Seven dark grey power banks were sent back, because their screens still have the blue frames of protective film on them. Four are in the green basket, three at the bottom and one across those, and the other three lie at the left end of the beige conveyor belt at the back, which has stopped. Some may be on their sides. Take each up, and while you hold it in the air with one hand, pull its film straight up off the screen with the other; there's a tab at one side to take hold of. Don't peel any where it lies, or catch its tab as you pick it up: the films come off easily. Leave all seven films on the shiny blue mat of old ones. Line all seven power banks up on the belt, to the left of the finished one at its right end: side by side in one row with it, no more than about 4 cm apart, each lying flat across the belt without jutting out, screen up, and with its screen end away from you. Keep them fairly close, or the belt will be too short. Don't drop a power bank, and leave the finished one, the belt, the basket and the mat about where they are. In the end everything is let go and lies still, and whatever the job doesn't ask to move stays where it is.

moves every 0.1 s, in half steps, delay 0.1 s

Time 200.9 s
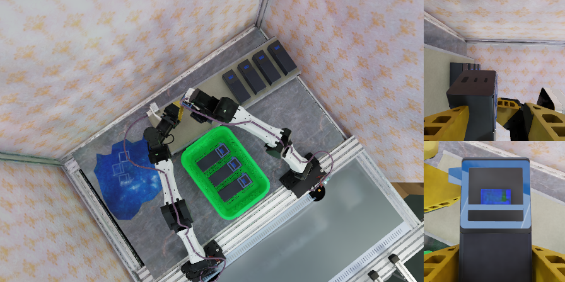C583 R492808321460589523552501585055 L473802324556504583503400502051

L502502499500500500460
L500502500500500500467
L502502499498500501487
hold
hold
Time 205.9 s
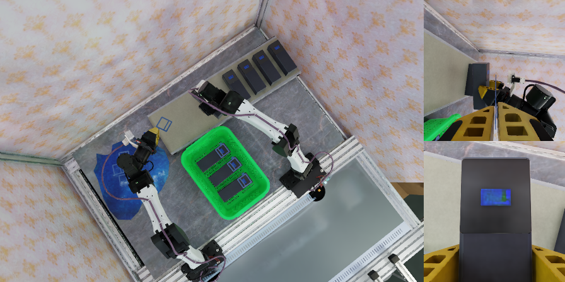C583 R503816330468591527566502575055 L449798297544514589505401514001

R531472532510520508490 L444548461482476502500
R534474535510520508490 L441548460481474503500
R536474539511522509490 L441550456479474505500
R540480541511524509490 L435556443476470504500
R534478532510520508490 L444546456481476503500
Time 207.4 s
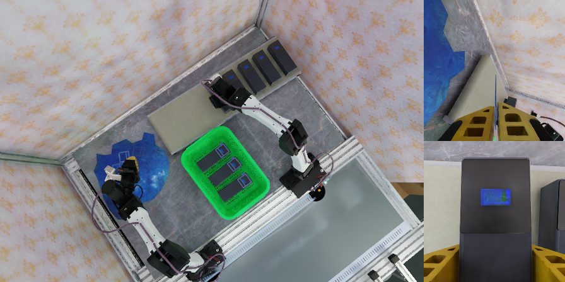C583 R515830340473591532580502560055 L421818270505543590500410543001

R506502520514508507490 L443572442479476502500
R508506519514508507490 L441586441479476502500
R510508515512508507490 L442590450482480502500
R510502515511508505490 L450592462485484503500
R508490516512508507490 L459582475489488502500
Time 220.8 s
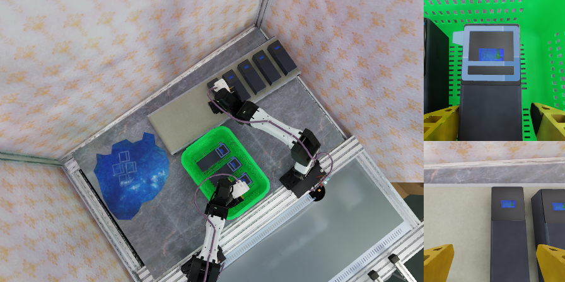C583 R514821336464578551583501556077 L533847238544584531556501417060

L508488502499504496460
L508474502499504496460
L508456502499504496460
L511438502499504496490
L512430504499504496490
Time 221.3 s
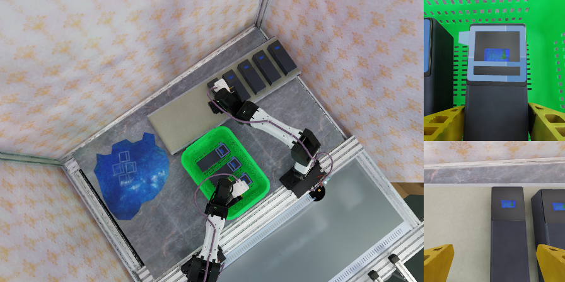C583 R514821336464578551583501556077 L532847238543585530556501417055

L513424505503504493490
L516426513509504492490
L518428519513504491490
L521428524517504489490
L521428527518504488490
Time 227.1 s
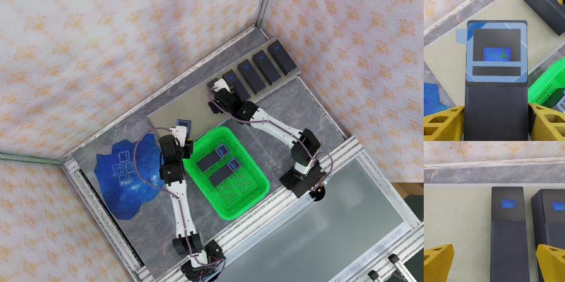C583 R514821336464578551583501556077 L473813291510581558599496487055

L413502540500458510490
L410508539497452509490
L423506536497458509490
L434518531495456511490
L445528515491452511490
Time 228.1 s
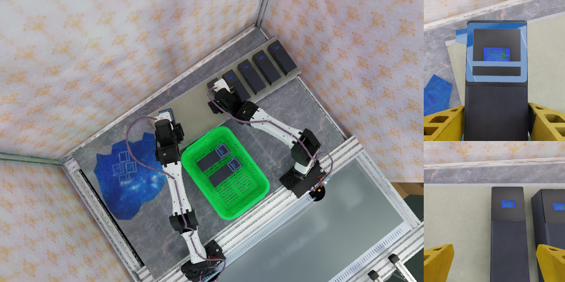C583 R514821336464578551583501556077 L460825303491585552596494527055

L481522501494464516490
L470514499495466518490
L459510496496466519490
L455510494496468522490
L457510493496470522490
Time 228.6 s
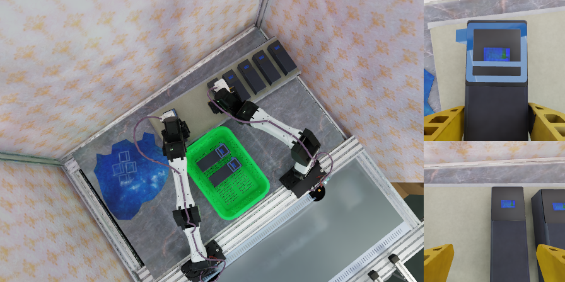C583 R514821336464578551583501556077 L464832305489587548592491538055

L462508494496474522490
L465510495496476522490
L468514495494476523490
L469514497494478523490
L466510496494480523490
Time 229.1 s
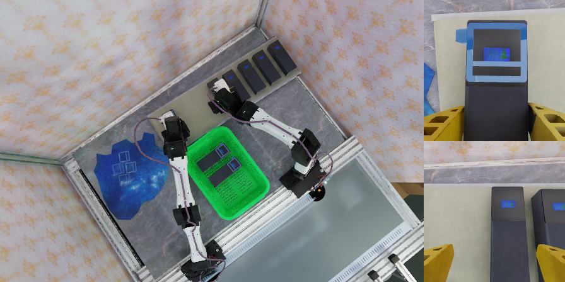C583 R514821336464578551583501556077 L463834304487588546590491543055

L463502496497482524490
L461490495497482524490
L459484494498482526490
L459484494498482526490
L459488489497482524490
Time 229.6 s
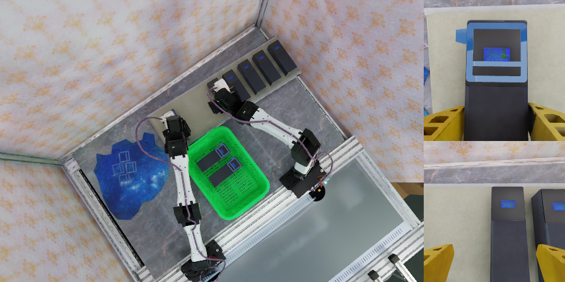C583 R514821336464578551583501556077 L464836305486588545589491544055

L462490490497484524490
L464490490496486522490
L469492490496488519490
L473492492497490517490
L477498491496492512490
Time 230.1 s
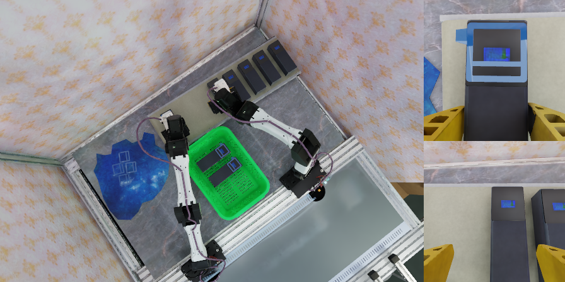C583 R514821336464578551583501556077 L461835305480587544588496548055

L483500492497494509490
L488502493497496507490
L492502496
L495502496
hold
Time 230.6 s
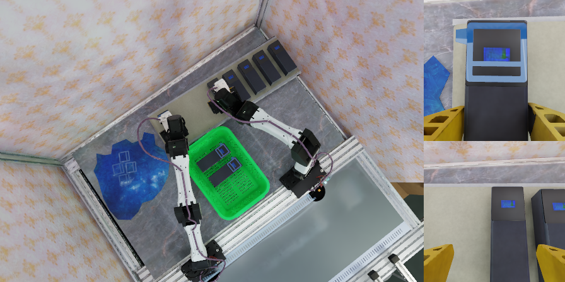C583 R514821336464578551583501556077 L459834304474587543587501550055

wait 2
L506510501
L511516505501498502490
L516522509
L520530511501496502490
L520528515
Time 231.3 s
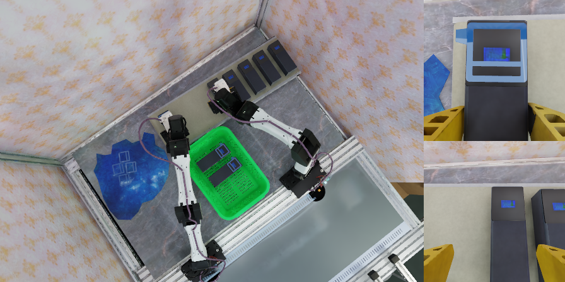C583 R514821336464578551583501556077 L460835304473587542586502551055

L517528518506496501490
L508528516506496501490
L501528512
L495520506501496502516
L495518506501498502516
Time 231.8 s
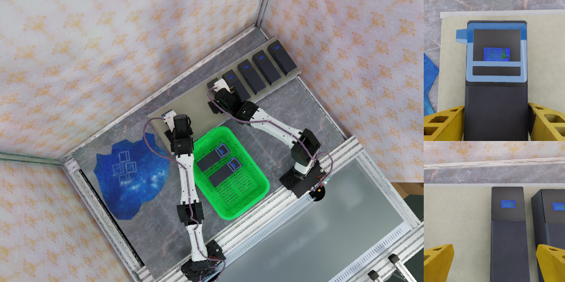C583 R514821336464578551583501556077 L463837306473586543586501551055

L495518506501498502514
L506546481487500495500
L511574463473502492500
L514584459470502491500
L517558454470504491500
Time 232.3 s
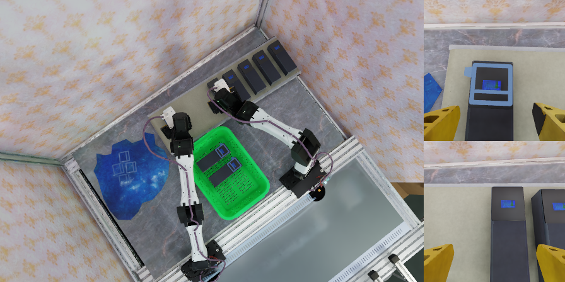C583 R514821336464578551583501556077 L461830312468578553584498554069

L521530449473504492500
L527486448480504492500
L532454447486502493500
L538426445489504495500
L524410440495504489500
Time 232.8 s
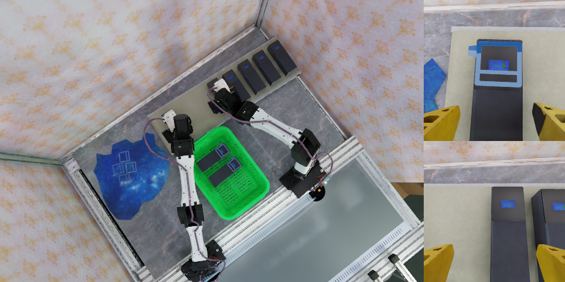C583 R514821336464578551583501556077 L463831306469583546584501554069

L508408437500504483500
L494414434501502477500
L473438431505504468500
L450460430507502461500
L455486441504504463500
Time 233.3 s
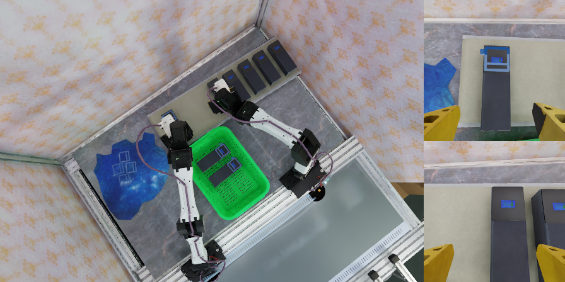C583 R514821336464578551583501556077 L463812298477582553585490552069

L459482460514506459500
L469472475523510455500
L477472480527512450500
L477466484530512448500
L481466494534512448500
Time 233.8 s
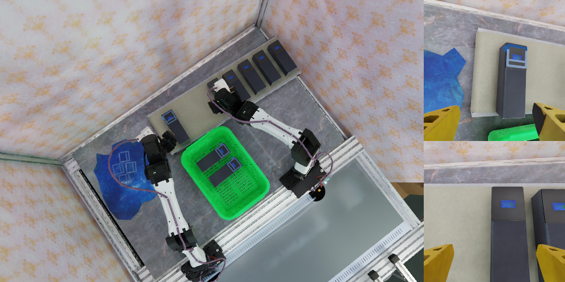C583 R514821336464578551583501556077 L451810289495581559578467553069

L490470500535512445500
R484500491 L497474502535512445494
R469502480503500501500 L496470505535512445494
R446504467 L499468506536512449490
R433506458504504502500 L499466506535512452493
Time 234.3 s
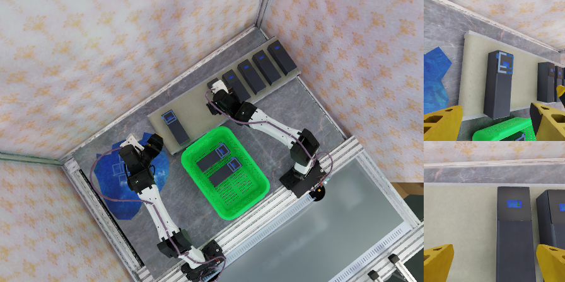C583 R511822334463578550581501558077 L444808288516567572563437544063

R439504467504508502500 L503472505530512458500
R444504468504510502500 L503470505529512461494
R445502469506512501500 L501472504527512462494
R444504468506512501500 L499478503526510463500
R441508463504512499500 L494482502525510462500
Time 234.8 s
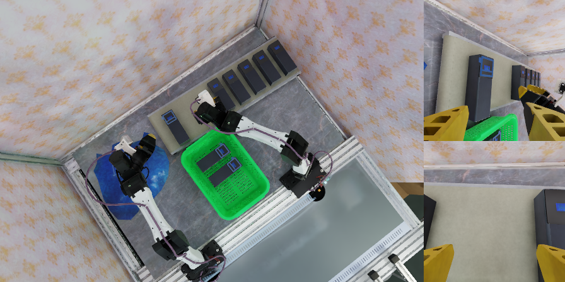C583 R496823325460576551580502560077 L442805289530550581548418532052

R443510462504512499500 L494488502525510462500
R445510465503512498500 L492488503525510462500
R446512464505512497500 L492492503525510462500
R446514464505512497500 L491494504525512462500
R452516465505512497500 L489498502523512463500
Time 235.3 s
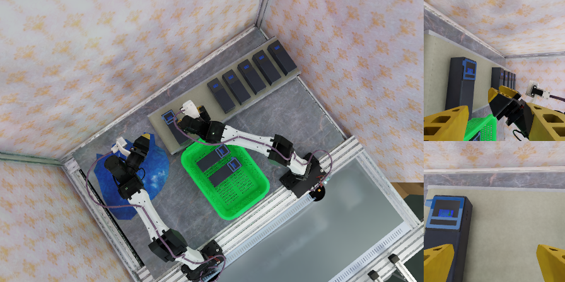C583 R480823315458574552580503560077 L439802290538531587530407520052

R474516479504510495500 L491504501517512472500
R484518487503510493500 L491516501513510472500
R490518492503512493500 L492526503509510474500
R486518493504512495500 L489536502506510474500
R488522489503510493500 L488540501504510478500
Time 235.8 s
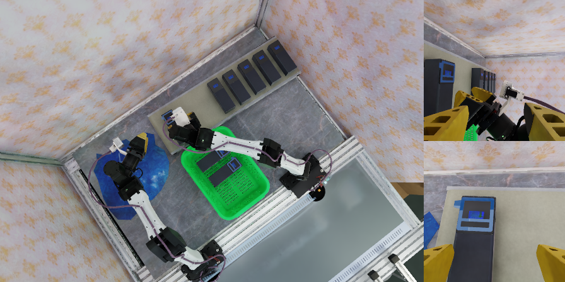C583 R470825309458573553580503559077 L438797291542514590517402508052

R492522488503508493500 L487538499503508479500
R497518495503508493500 L488538496500508483500
R506514501504508495500 L491538497500508486500
R504514502504508495500 L491542497498508487500
R503516501504508495500 L491546497497508488500
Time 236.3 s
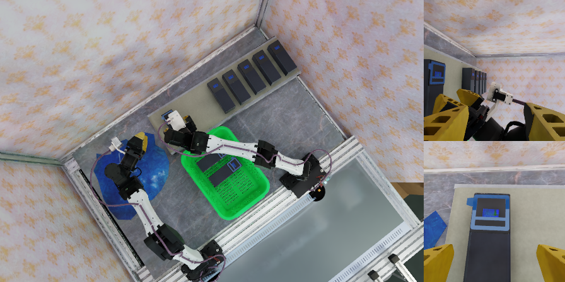C583 R467827306458573554581503559077 L438796292544506590510400502052

R499518498504508495500 L489550498495506486500
R498520497503506493500 L488552496495506486500
R503518501503506493500 L491546497495504489500
R509514503503506493500 L493534497497504492500
R513512505503508493500 L496524498498504497500
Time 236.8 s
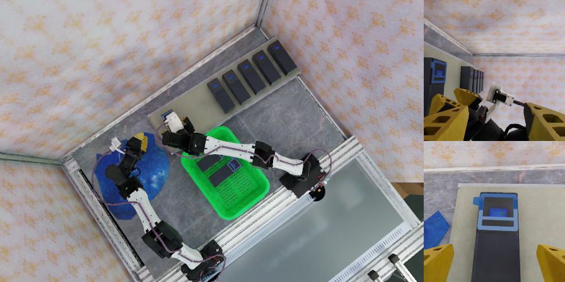C583 R464828305458573554581503559077 L437799292545503589504400501052

R512510507504508495500 L496526498498504497500
R512510507504508495500 L496528498495504496500
R512510507504506495500 L496522498
R509510506502506496500 L499510498
R507510503
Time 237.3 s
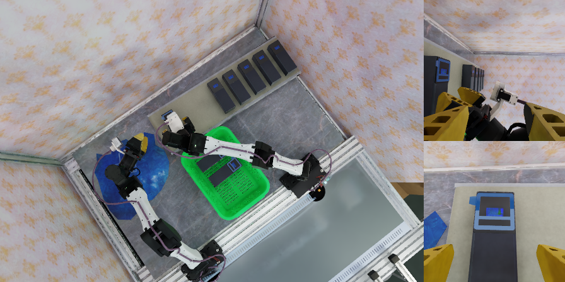C583 R465828305460573555582502557077 L436802291547503588503400502052

R504508502
R503504501
hold
R499496498
R499496498
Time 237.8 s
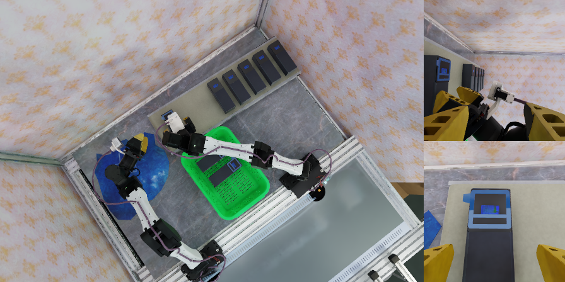C583 R466830306462574556583500556077 L436802291547503588502400502052

R499496498
R499496498
hold
L498496501
L498496501
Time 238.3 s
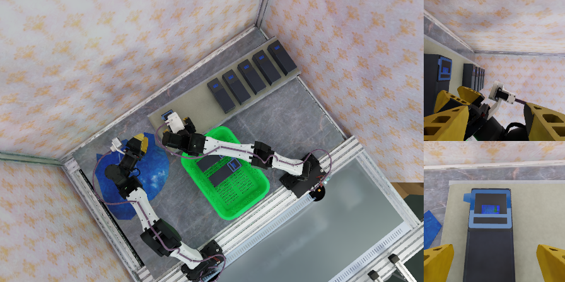C583 R466830306462574556583500556077 L436802291547504588502400503052

L498496501
L498496501
L498496501
L498496501
L500496500
L500496500
L498496501
R497504492 L500496500
R495512486500502500500 L500496500
R495524486
R496532493
R498534501
R500538507
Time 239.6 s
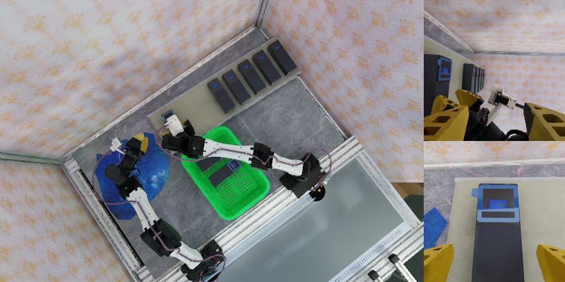C583 R465831303461573556583501556077 L436802291547504588502400503052

R500540510
R500542510
R500540510
R498540511502502499494
R498538511502502499494
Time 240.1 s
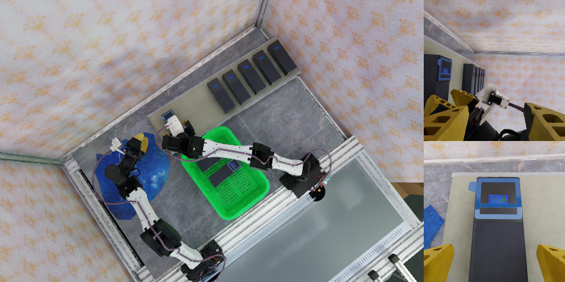C583 R465834303461574556583501556076 L436802291547504588502400503052

R498536511
R501534512
R501532512
R502532511
R502530511
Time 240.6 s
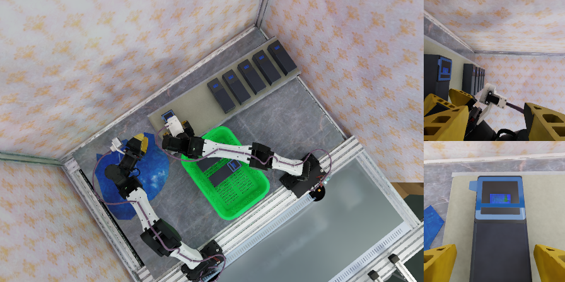C583 R465835303461573556583502556072 L436802291547504588502400503052

R502530511
R504528509
R503520508
R502508506
hold
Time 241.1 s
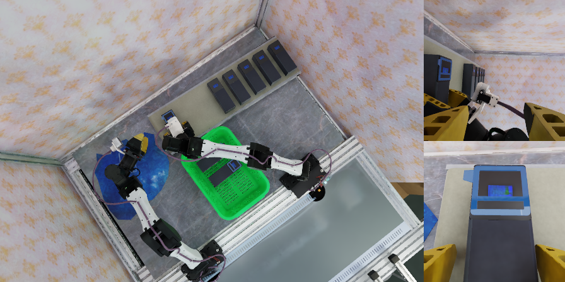C583 R465839303462574556583500556072 L436802291547504588502400503052

R499494503
R500494500
R500496500
R500496500
R500496500
R500496500
hold
R500496500
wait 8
R500496500500500500460
R500496500500500500460
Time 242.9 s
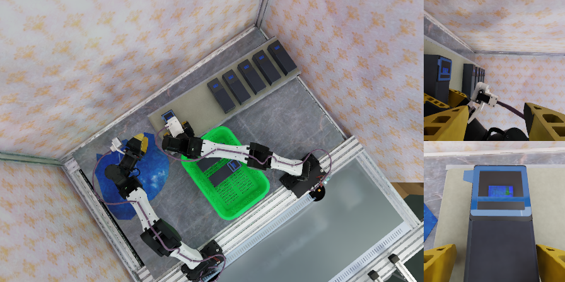C583 R465839303463573557583499555063 L436802291547504588502400503052

R496496498499500503460
R495498496498498504460
R495496496498498504460
R494484499
R493472500
R491456501
R489442502498496504490
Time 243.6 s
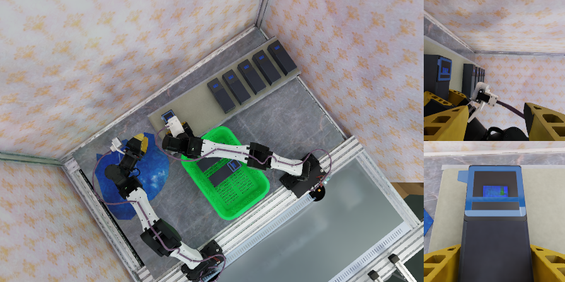C583 R465839304464574557583498555055 L436802291547504588502400503052

R489428505499496506490
R487414506502496506490
R488410508504496509490
R490406510508498512490
R489410512509500513490
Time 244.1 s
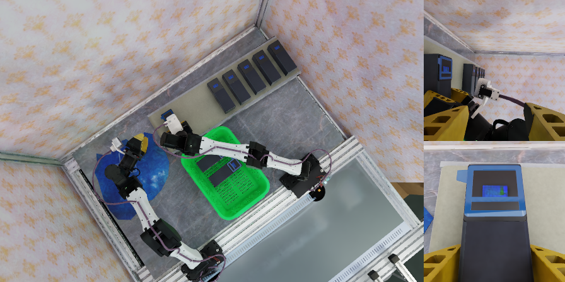C583 R466838304467579552582497557055 L436802291547504588502400503052

R488410511510500515490
R488412511511500517490
R488412511512500518490
R488414511512500518490
R488414511512500518490
R488416511511502517490
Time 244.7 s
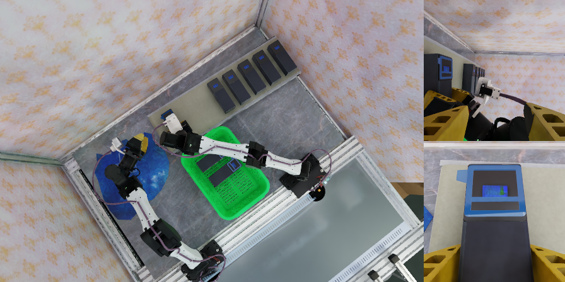C583 R466837304468579552582496557055 L436802291547504588502400503052

R490416510510502518490
R487418509511504519490
R482428512510504522490
R482430512510504522490
R481432511510504522490
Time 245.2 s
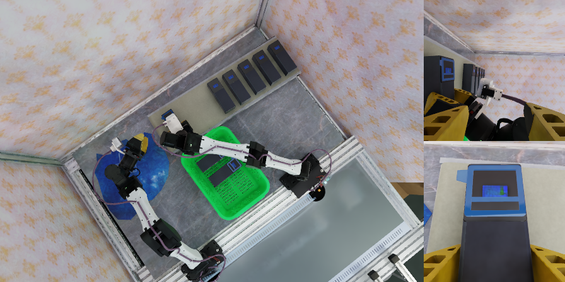C583 R467836304469580551581494559055 L436802291547504588502400503052

R482434510509504520490
R484440508508504519490
R487454506506504515490
R492474503502502511490
R494496499
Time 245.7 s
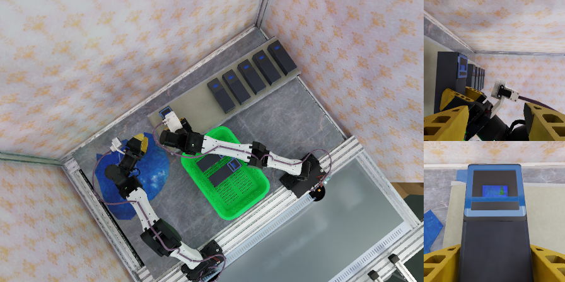C583 R465827306463575555582498557055 L436802291547504588502400503052

R498514497
R499526496
R499528496497500495490
R499528496497500495490
R504518495497494495490 L508500509
R507508496497488495490 L517500518500504500500
R513492494497480492490 L525500526
R517468493496472493490 L527502530500506500500
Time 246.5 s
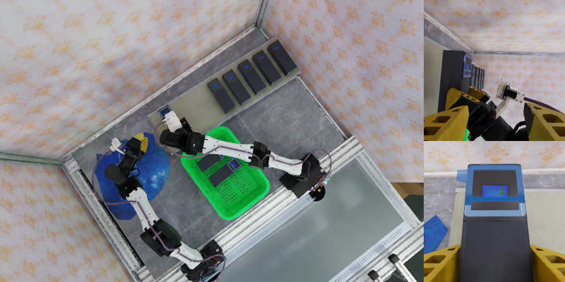C583 R464827306462574555581499558055 L436801292547503588503400502052

R518438495497466499490 L535512534498508497500
R519416499498462504490 L536522536495508496500
R516410502499462506490 L532532536493508493500
R513418508499462506490 L526542535490506492500
R510448510499472503490 L517546529489504491500
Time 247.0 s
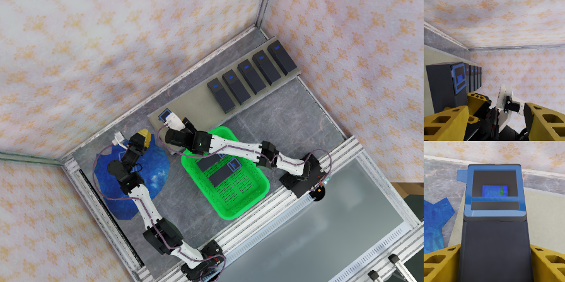C583 R468816303453576546568497573055 L442796296552501586507400497052

R509470503497472499490 L518546526488504489500
R508486497495472496490 L518544526488504489500
R505492489492470496490 L519544528488504489500
R502494489492476498490 L517544525486502490500
R503490491491480501490 L519546524486502490500
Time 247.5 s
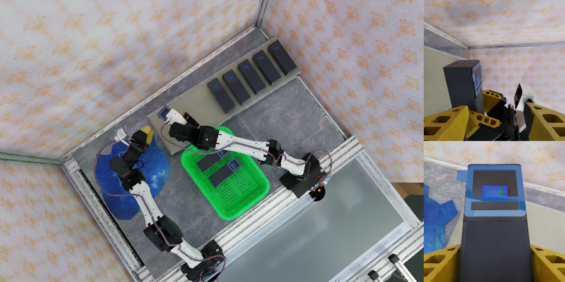C583 R470811305450575543561495579055 L444796298553501585507400496052

R505484494491482501490 L517546525486502490500
R507482496492484503490 L518546526486502490500
R507482496492486503490 L519548528486504490500
R505482497493488504490 L519550528486504490500
R502484496493488504490 L515550526486502490500
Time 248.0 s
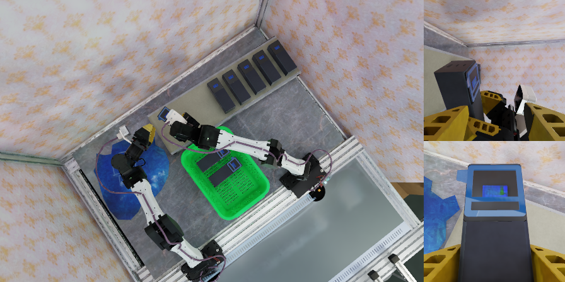C583 R470810304450576540557495582055 L446795300555501583507400496052

R502488496492488503490 L512550521486502490500
R502492496491490504490 L510548518486500490500
R501492494491490504490 L507548517486500490500
R499492496493492504490 L508548516486500490500
R499492496495494503490 L508548516486500490500
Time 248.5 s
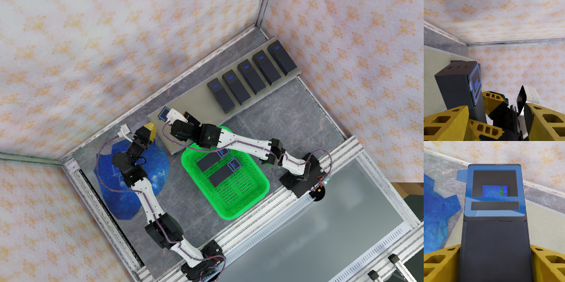C583 R471809305448577538556496583055 L447796302556501583507400496052

R496496493495494503490 L506544513486500490500
R493502493 L504530509490500492500
R494506495 L499512503495498496500
R495506496
R496504501 L499492498
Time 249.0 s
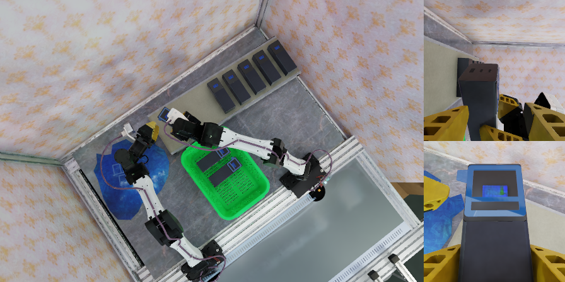C583 R471808304446577534553499585055 L448803304556504583502400503052

R496502501 L501492497
R497500502 L501492497
R496500501 L501494497
R497500502 L501494497
R497500502 L501494497
R497500502 L501494497
R497500502 L501494497
R497500502 L501494497
L501494497
L501494497
L501494497
L501494497
L502494499
L502494499
L501494497
L506498505
L511500512
L511500512
L514500517
L513500520
L513500523
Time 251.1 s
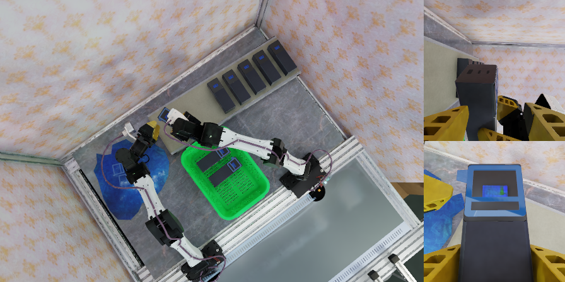C583 R471808304447577534553499585055 L449803304556504583502400503052

L510500522
L509500523
L506504523
L502508521
L501512519
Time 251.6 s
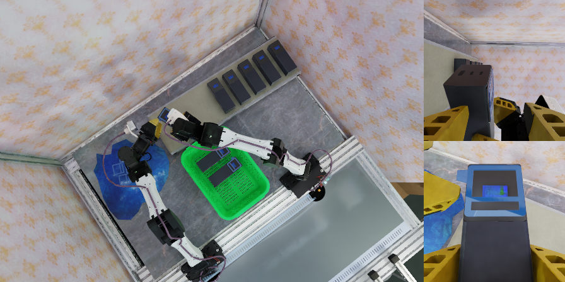C583 R471808304447577534553499585055 L451801306556503583503400502052

L498516516
L498520516
L500520514
L500520514
L499522513
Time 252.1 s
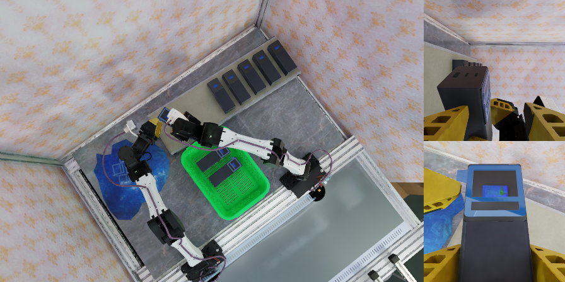C583 R471808304447577534553499585055 L451800307556503583504400500052

L500524510
L499522506
L498512501
hold
hold
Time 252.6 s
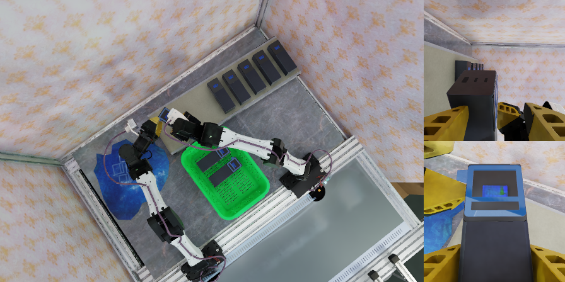C583 R471808304447577534553499585055 L451803308555503583503400502052

hold
L500498500500502500460
R496498501 L500496500500502500460
R496498501 L499496498500500500467
R496498501 L499502498500500500487
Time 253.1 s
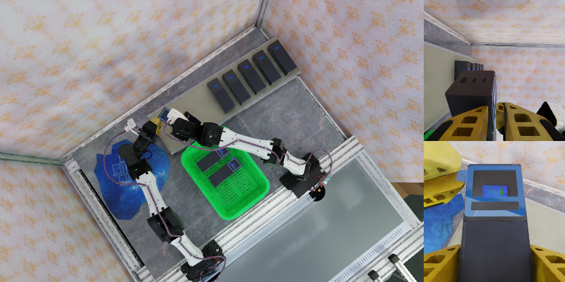C583 R471808304446577534553499585055 L451803308555504583503400502008

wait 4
L501488497
L501474497
L502460499
L502444499
L501436497
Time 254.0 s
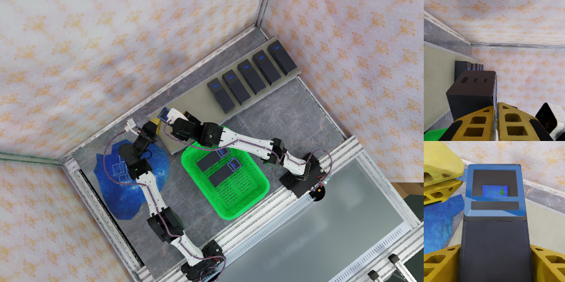C583 R471808304446577534553499585055 L451802309555504583502400504001

L501430497
L502434496508500504500
R501504497 L502438496509502506500
R501508497 L502442496509502506500
R501508497 L504442495512502507500
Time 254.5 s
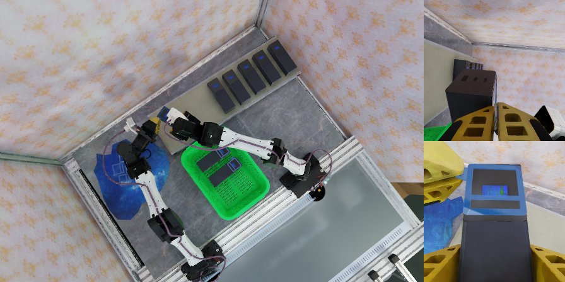C583 R471807304445576535553499584055 L451801309555506583500400508001

R503508498 L503444493513502508500
R503508498 L503446493513502508500
R503508498 L503446493513502508500
R502508496 L505450494512502507500
R502508496 L505462494509502506500
